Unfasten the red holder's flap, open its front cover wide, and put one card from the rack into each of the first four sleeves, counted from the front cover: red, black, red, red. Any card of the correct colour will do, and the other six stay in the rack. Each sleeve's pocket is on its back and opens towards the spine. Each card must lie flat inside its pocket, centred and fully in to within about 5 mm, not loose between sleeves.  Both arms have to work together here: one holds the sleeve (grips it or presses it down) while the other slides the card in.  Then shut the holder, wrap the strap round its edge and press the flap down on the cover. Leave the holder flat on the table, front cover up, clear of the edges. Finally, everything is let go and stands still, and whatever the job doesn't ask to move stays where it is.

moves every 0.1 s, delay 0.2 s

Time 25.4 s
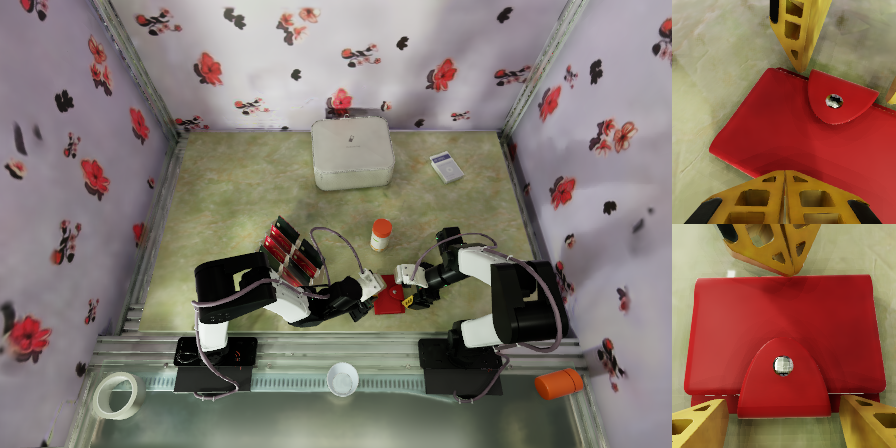C559 R542738334436577494493502600055 L525737335571557542550502413000

R497497501 L509503497
R498498501 L508503496
R499498502 L507503496
R499498502 L505503495
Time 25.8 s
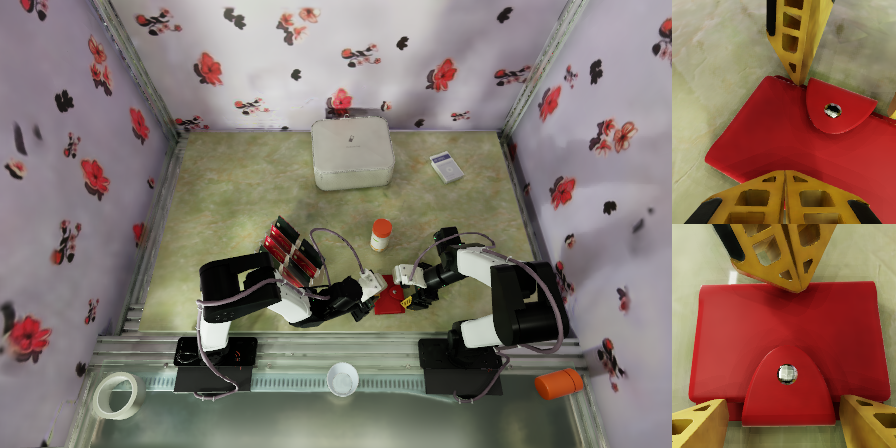C559 R541737333436577493492502600055 L526737335573554542550501413000

R499498502 L504503495
R499498502 L504503495
R499498502 L504503495
R500498502 L504503495
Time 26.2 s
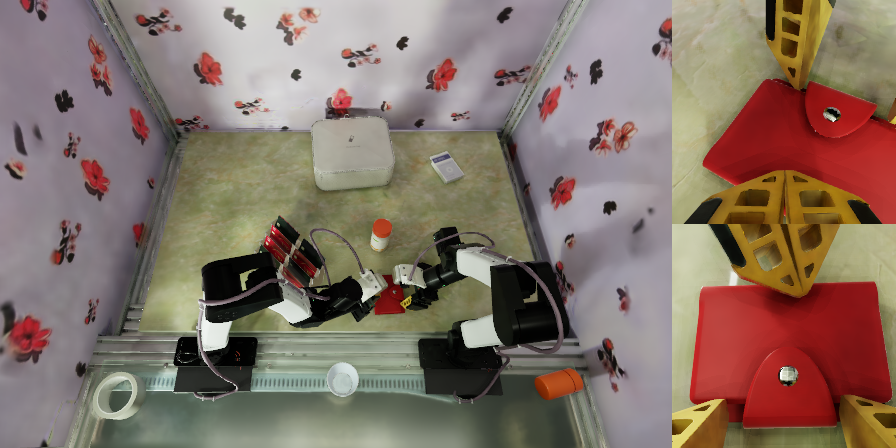C559 R541737333436577493493503600055 L526737335573554542550501413000

R500498502 L503503496
R500499502 L501503498
L500503499
L499503499
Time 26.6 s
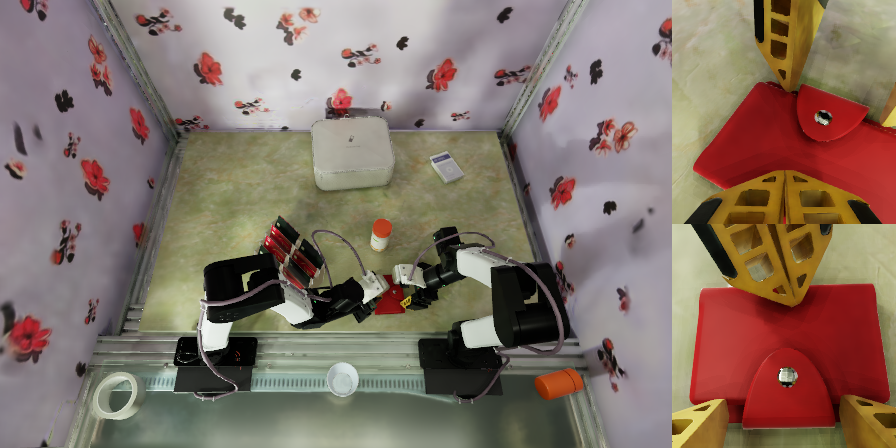C559 R541737333436577494493502600055 L527736334573553542549501413000

L499503499
L498503499
L498503499
L498503499
L498503499
L498503499
L499503499
L499503499
L498503500
L498503499
R501502500 L498505498499501501500
R502504500 L497508497499503501500
R503504500500501500500 L497509497499503501500
R502504500 L497509496499503501500
R502504498 L497508497499503501500
R502504497 L497509497499503501500
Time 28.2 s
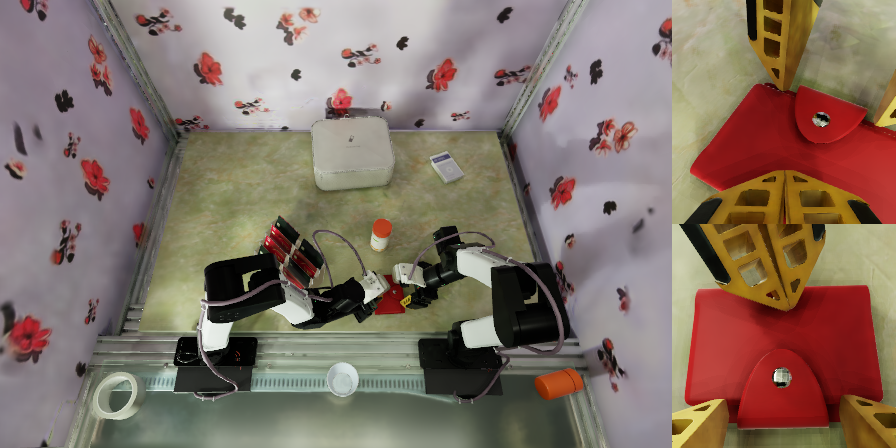C559 R541737334436577495493501600055 L528737334574553542549501413000

R502504497 L497509496499503501500
R502504497 L497509496499503501500
R502504497 L496509496499503502500
R502504496 L496509497499503502500
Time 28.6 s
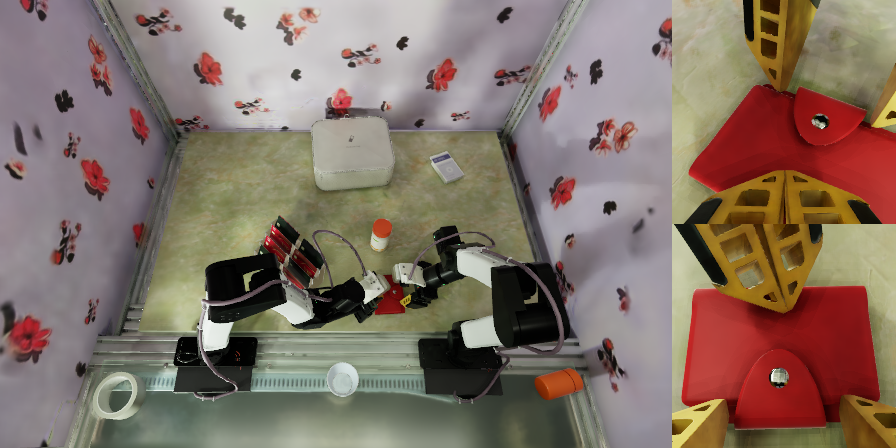C559 R541737334436577495493500600055 L528737334574553542549501413000

R501504496 L496509496499503502500
R501503496 L496508496499503502500
R500502497 L496508496499503502500
L495509497499503502500
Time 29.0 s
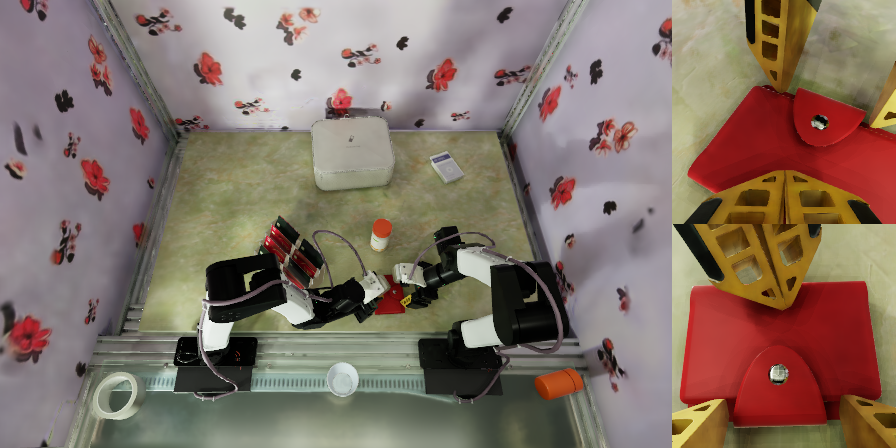C559 R541738334436577495493502600055 L528737334574552542549501413000

L495509497499502502500
L495508497499502502500
L495508497499502502500
L495508497499502502500
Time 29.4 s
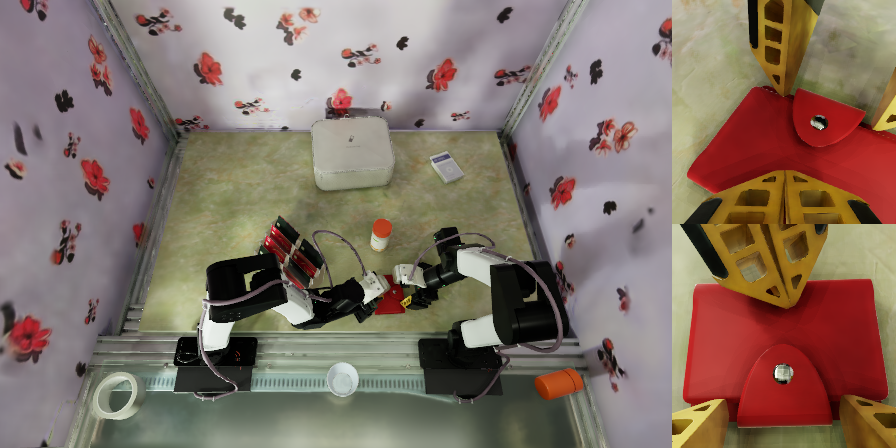C559 R541738334436577494493502600055 L528736334575552542548501412000

R500500499500500500491 L495508497499502502500
R500500499500500500491 L495508497499502503500
R500500500500500500482 L495508497499502503500
R500500501500500500482 L495509497498502503500
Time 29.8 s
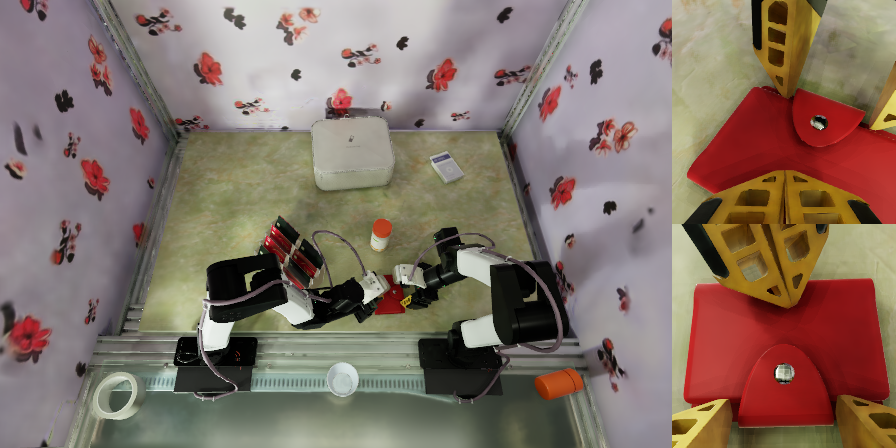C559 R541738333436577494493502600047 L528736334575552542548501412000

R500499499500500500483 L495508497498501503500
R500499499500500500484 L495508497499501503500
R500499499500500500491 L495508497499501503500
R500499499500500500491 L495508497499501503500
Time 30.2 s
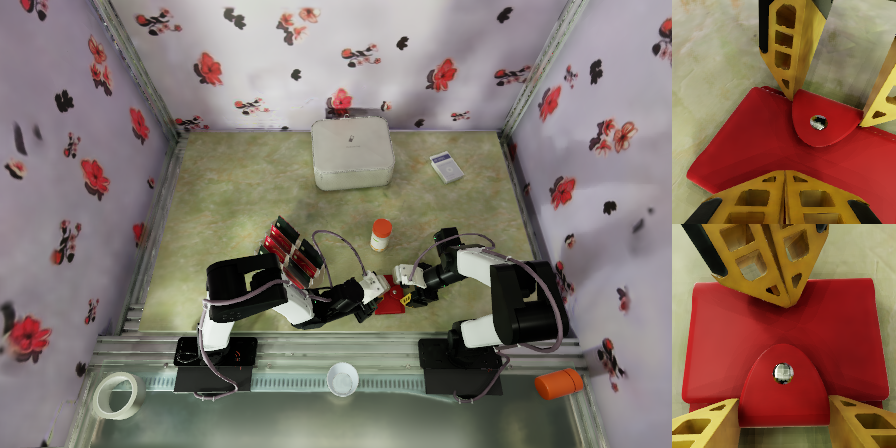C559 R541738334436577495493501600042 L528736334575552541548501412000

R500499500499500508491 L495508497499501503500
R500498499498500517490 L495508497499501503500
R499497499498500524490 L496506498
R498496499498500527490 L496506498
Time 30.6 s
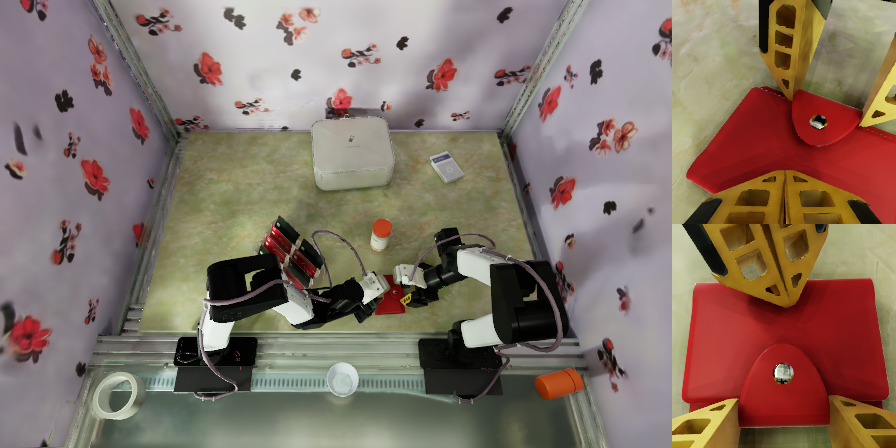C559 R541738334432573494493502600042 L528736334575551541547501412000

R498496499498500525490 L496506498
R498496499498499523490 L496506498
R497497500495500518490 L497506498
R498497500492502514490 L497506498
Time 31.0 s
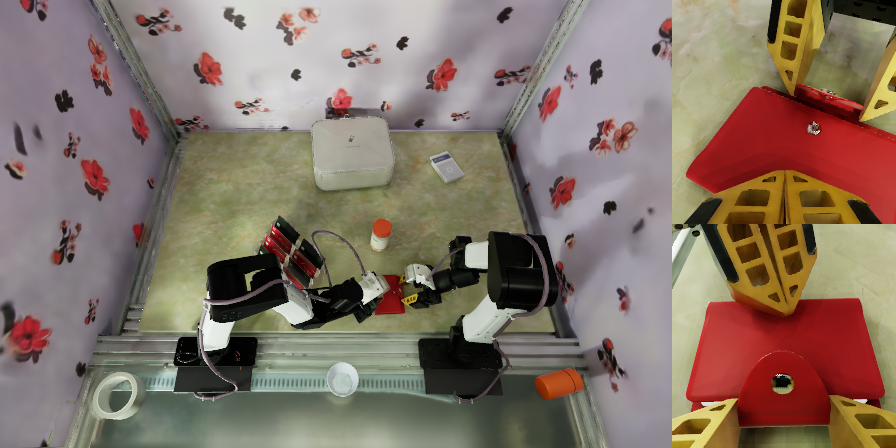C559 R542737333416554494494501600042 L528736334576551541547501412000

R498497500493502509490 L496506498
R498497500493502505490 L497506498
R497498500493502503490 L497506498
R497498500493502502490 L497506498
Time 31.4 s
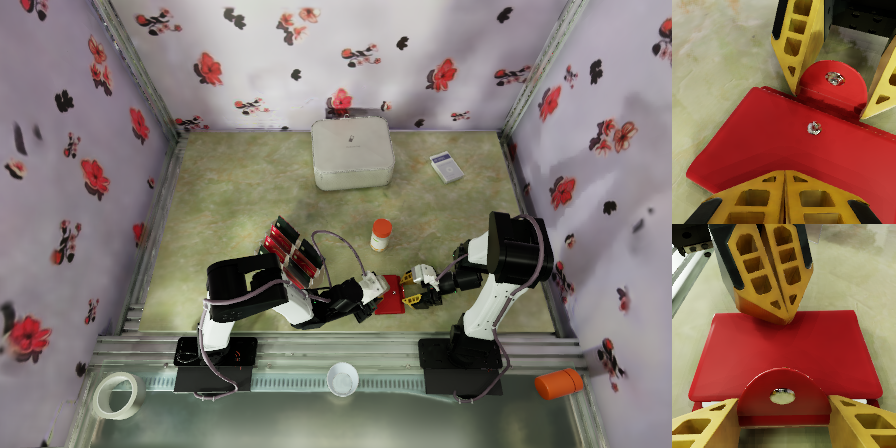C559 R542737333410542494494501600042 L528736334576551541547501412000

R497498500493502502490 L497506498
R497498500493502502490 L497506498
R497498500493502502490 L497506498
R497498500493502502490 L497506498
R497498500493502502490 L497506498
R498498500493502502490 L497506498
R498498500493502502490 L497506498
R497498500493502502490 L497506498
R497498500493502502490 L497506498
R497498500493502502517 L497506498499500502504
R497498500493502502517 L497506498
R498498500494502502512 L497506498
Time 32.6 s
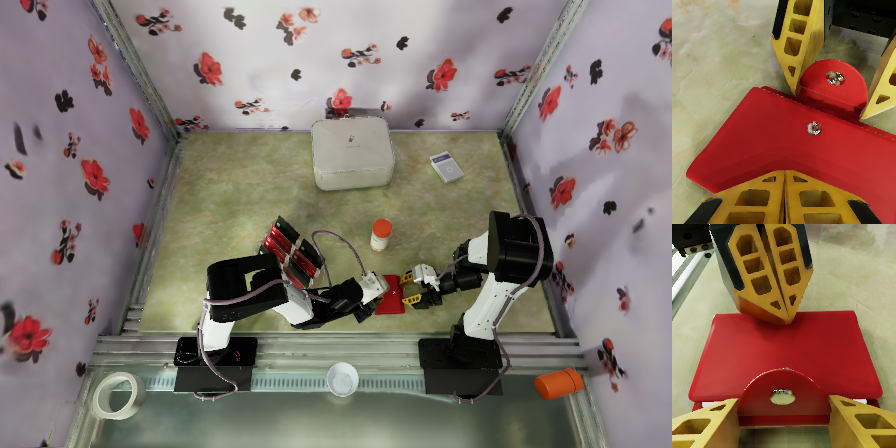C559 R542737333409542494494502600043 L528736334576551541547501412000

R499496502 L497506498
R499496502 L497506498
R499497500 L497506498
R503487498499500494500 L494498498497500506500
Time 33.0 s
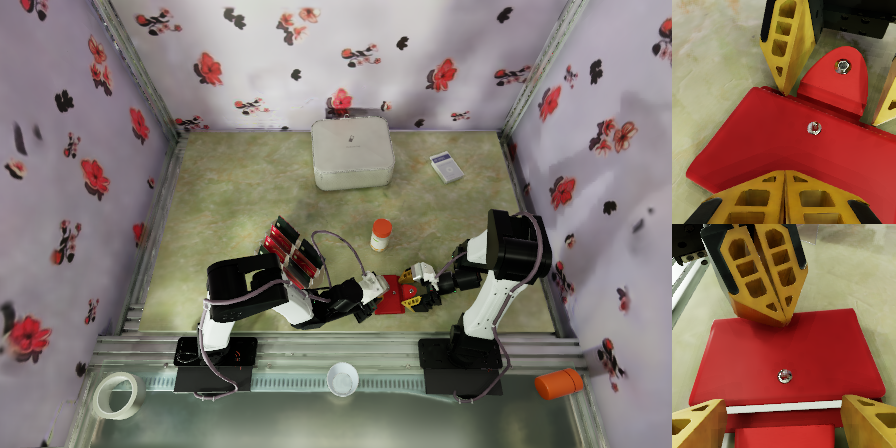C559 R541737334409541494496507600057 L528736334576551541547501412000

R507477497498501487500 L491491498495500509500
R513471495493504483494 L486487496494499512500
R517473490486507481494 L482483496493498512500
R514487488467516485488 L481486497494496511500
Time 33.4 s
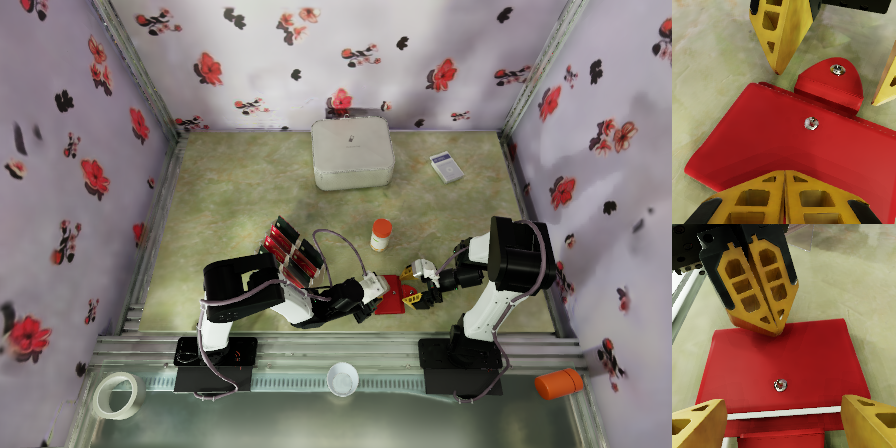C559 R542730335411546496499505600055 L526737332573557537545501411000

R510497489454525488488 L481489497496495509500
R507502492446532491493 L494480503499494501500
R507503497444535491500 L501476506502494496500
R506503499444537491500 L507482509503494494500
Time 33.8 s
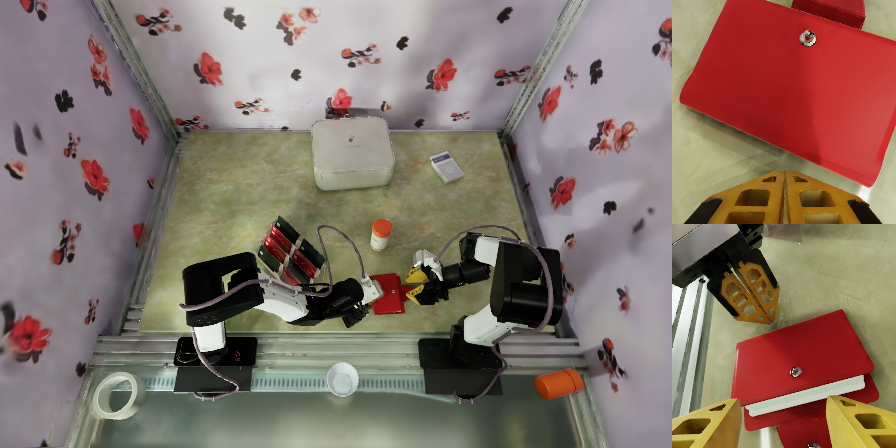C559 R544726332415552493518540590040 L518740328562572531543501410000

R506503500443537491500 L509489510503495493500
R506503500443538491500 L511493510503495493500
R506503501443538491500 L513498510503495493500
R507506493460527493500 L511498509503495494500
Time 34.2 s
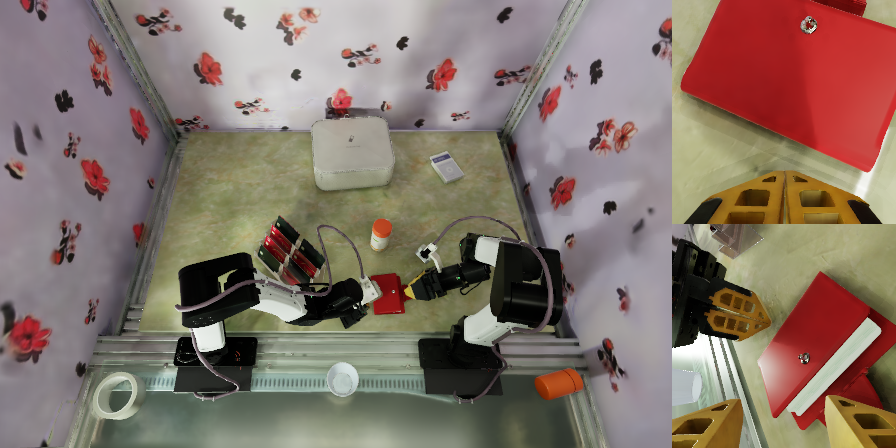C559 R544726332415553493542575551040 L518740328562572531543501410000

R508508487476517495500 L507497509503494496500
R509510482489508497500 L503497508502494498500
R507509483495503497500 L502497508502494499500
R504510487499500497500 L501497508502494499500
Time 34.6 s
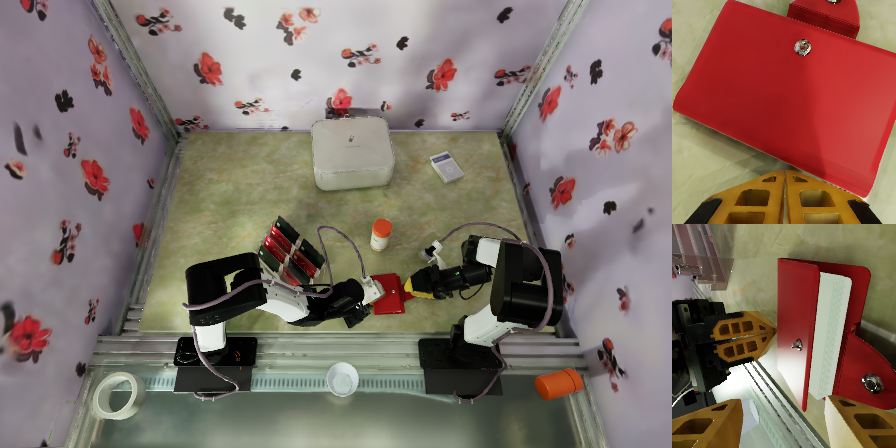C559 R545727330415552495552586503040 L521740329565569531543500410000

R502511490501498497500 L501497508502494499500
R501512490502498497500 L501497507502495499500
R500514493504498497500 L501497507502495499500
R500515494504499497500 L502497508502494499500
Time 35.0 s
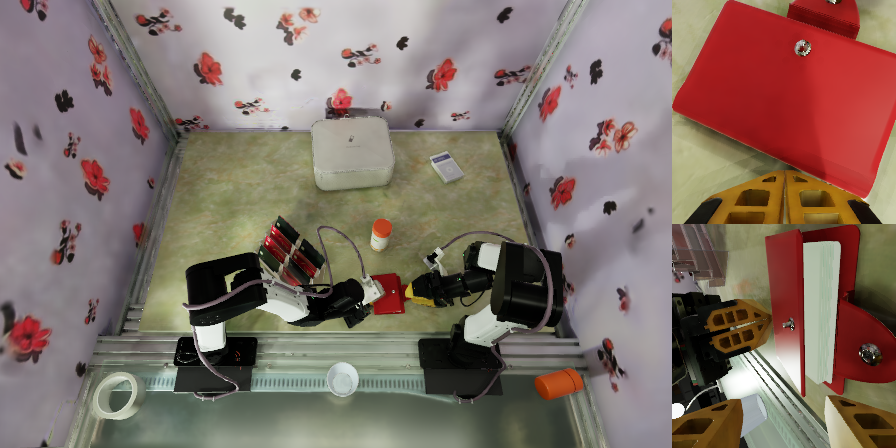C559 R545728327414551494551586498040 L521740329565569531543500410000

R500515497505499497500 L501497507502494499500
R500513499505499498500 L501497508502494499500
R501510500505499498500 L501497508502495499500
R502509501505499498500 L501497508502495499500
